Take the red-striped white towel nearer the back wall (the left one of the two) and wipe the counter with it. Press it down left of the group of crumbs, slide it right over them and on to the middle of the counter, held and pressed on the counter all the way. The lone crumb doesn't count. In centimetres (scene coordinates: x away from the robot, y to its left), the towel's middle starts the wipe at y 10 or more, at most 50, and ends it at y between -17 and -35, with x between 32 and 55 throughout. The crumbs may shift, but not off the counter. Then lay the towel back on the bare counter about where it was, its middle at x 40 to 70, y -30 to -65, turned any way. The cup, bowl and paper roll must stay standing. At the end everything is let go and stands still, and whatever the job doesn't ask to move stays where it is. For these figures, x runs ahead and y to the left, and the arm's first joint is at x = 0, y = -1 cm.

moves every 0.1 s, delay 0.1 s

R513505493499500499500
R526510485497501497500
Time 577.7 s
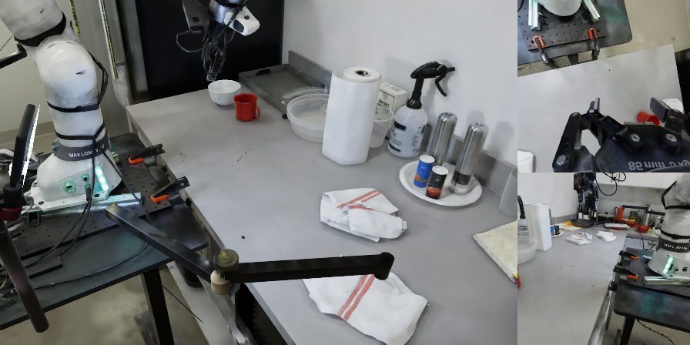C535 R465611531466592518475473593088e391500470

R548519473495501494493
R567525465494501493493
R580530460493501492490
R587534458492500492500
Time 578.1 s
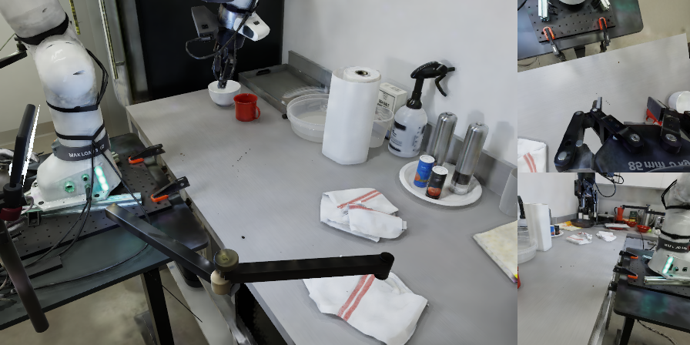C535 R476616524471595515476478594081e396500472

R590537459491500492491
R590539460491500492495
R591540462491500492493
R592540462491500492500
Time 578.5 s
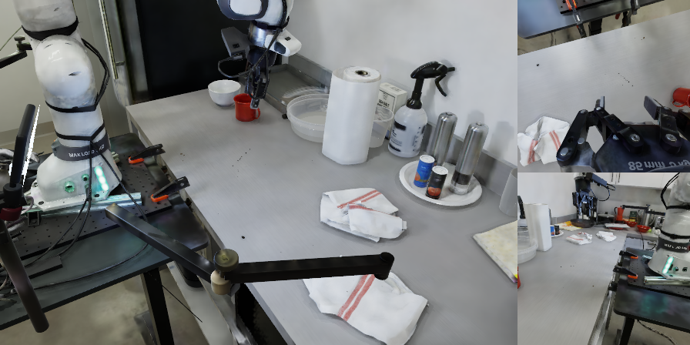C535 R500626511480598508477487596072e412502478

R593541462491499492495
R593542463491499492500
R593543463491499492500
R594544464491500491500
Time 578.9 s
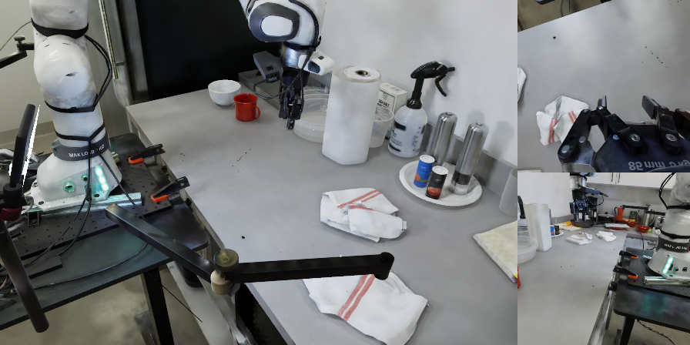C535 R523638500488599501478496597066e431510484

R594545465491500491500
R595546466491499491500
R591544469491499492494
R587542471491499493494
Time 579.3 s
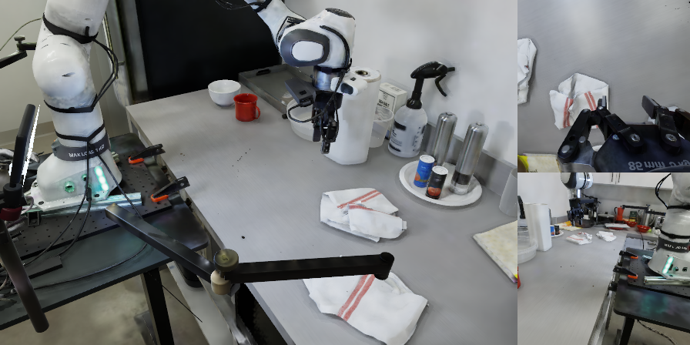C535 R547650490496600493480506598066e448522488

R573534476493499494494
R561527481494499494500
R542515488496498496500
R529506493497498497500
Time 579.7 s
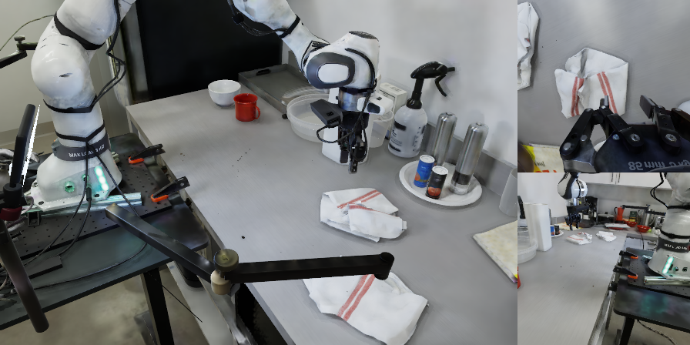C535 R564661484500599488481512597059e460536490

R519500496498498498500
R513497497498498498500
R509496496
R508497496
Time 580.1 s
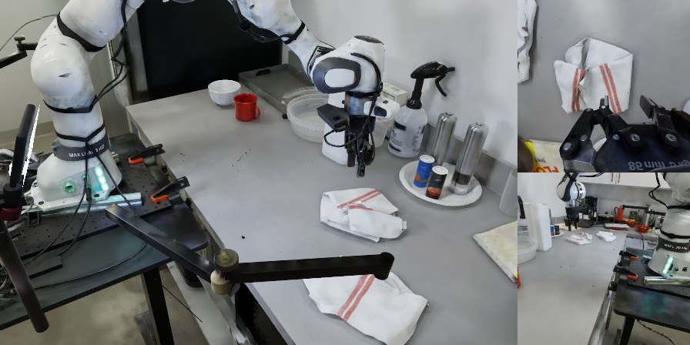C535 R569662483502599487480513597059e463540490

R506498496
R504499497
R502501499
R500501500
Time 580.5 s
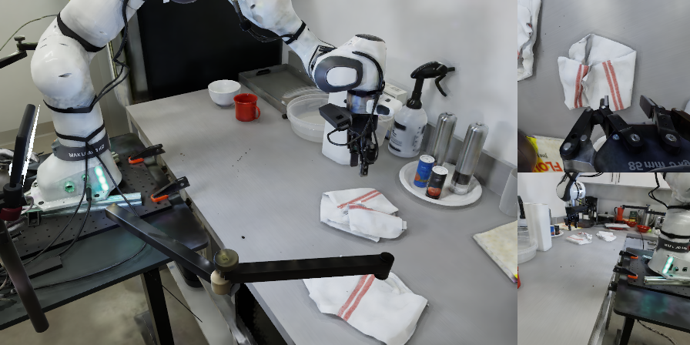C535 R570661483503599486480515597059e463540490

hold
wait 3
R502513501
R505526502
R509543504
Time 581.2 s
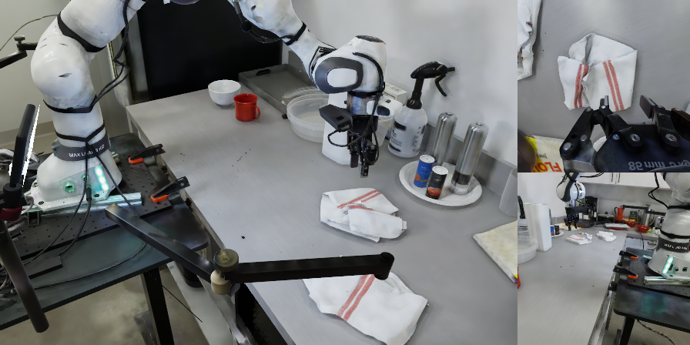C535 R570663482503599485479515597059e464542490

R513556505500501500500
R514553506
R514546506502502498500
R512534506503503497500
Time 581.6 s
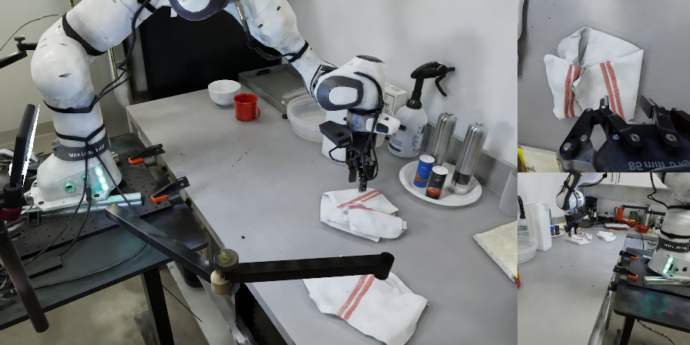C535 R571676482501599483477517596059e468550491

R509525506503504497500
R506520506504504498500
R503518507504504498500
R503516507504504498500
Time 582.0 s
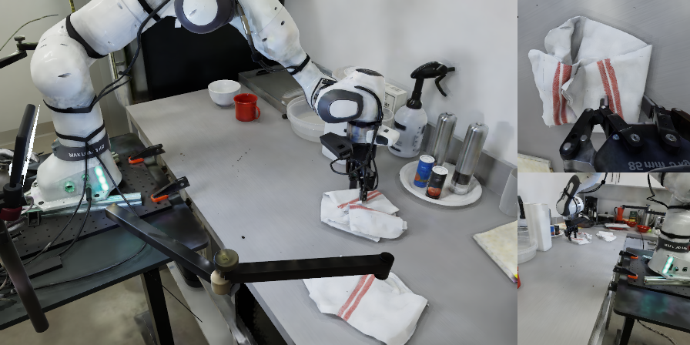C535 R572683482501598482477518596059e470557492

R502515508504504498500
R503514505504504498460
R503514503504504498460
R503514503504504498460
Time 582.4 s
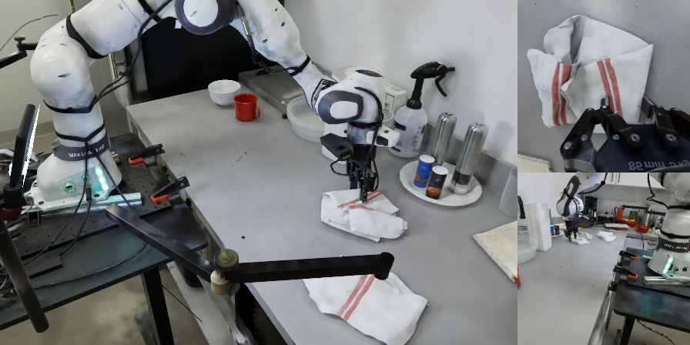C535 R573683482502598482477517596052e470557492

R501515501504504498460
R501514501503504498460
R500512502503504499460
R500512502503504499460
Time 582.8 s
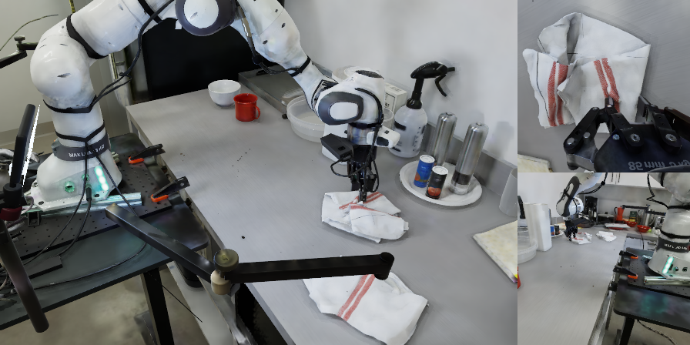C535 R573684482502598483477517596044e470558491

R500512502503504499490
R500511502503504499490
R500511502503503499490
R500511502502503499490
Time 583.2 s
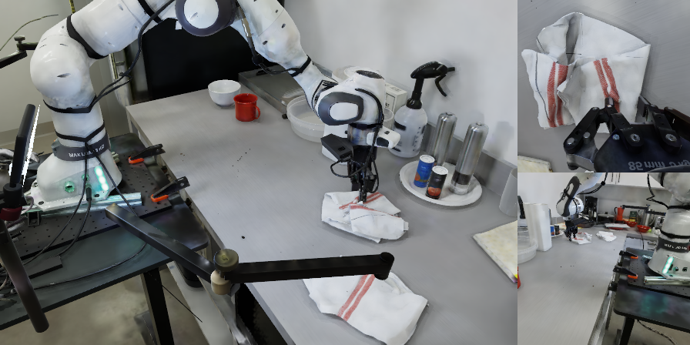C535 R573684482502599484478516596044e470558492

R500511502502503499490
R500511502502503499490
R500511502502503499490
R500511502502503499490
R500511502502503499490
R500511502502503499490
R500506501495503497490
R499501500488503496490
R499496499482502495490
R498491499478502494490
R494485500482501495490
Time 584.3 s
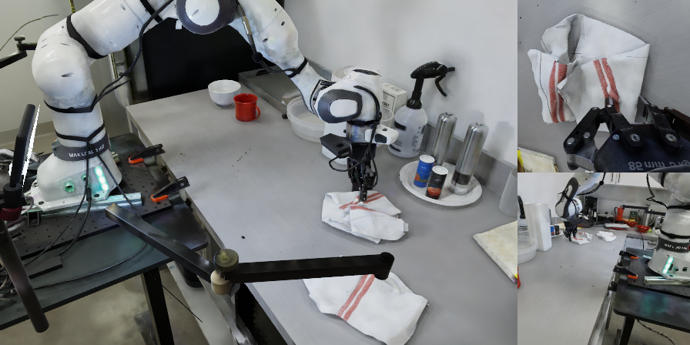C535 R574684482504597474479526594044e469558496

R491479500488501496490
R485464500495500497490
R478450499500499499490
R467434503504498500490
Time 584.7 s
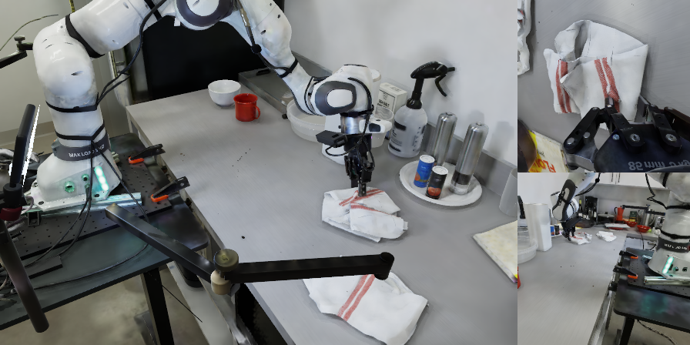C535 R573680484508592463478538590044e466557503

R456422507507497501490
R440422514509494502490
R427427519510491504490
R412440523510488504490
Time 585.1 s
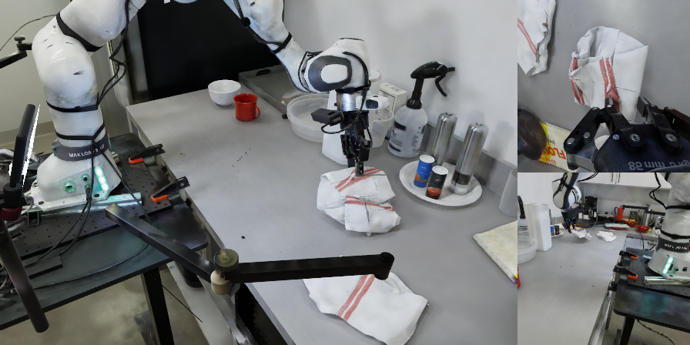C535 R568662485509594467476534591044e459541501

R403451526510486504490
R398459528510485504490
R395462529510485504490
R398463529510485504490
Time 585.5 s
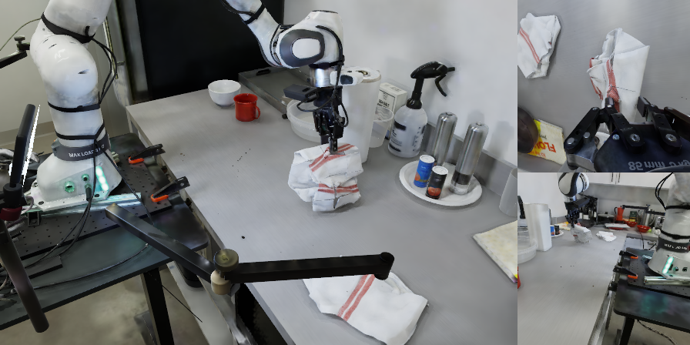C535 R544648493508597475463526589044e442519496

R401463528510485503490
R413467524510487502490
R425472520509488502490
R446480513507492501490
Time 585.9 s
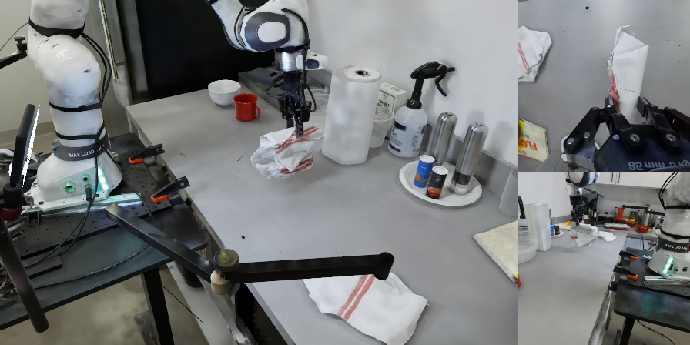C535 R525641499507598482453519586044e428508489

R464487508505494500490
R477492505503496500490
R483495504502497499490
R487497504502498499490
